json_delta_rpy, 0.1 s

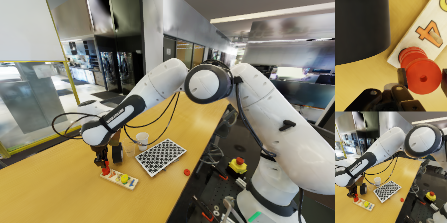R 639 347 89, 0 -1 -100, -84 54 0, 36. Camera 108 450 609, 60 -67 -43, -74 -68 3

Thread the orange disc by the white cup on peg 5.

{"arm": {"position": {"x": 1.3, "y": 0.8, "z": -1.8}, "grip": 0.00}}
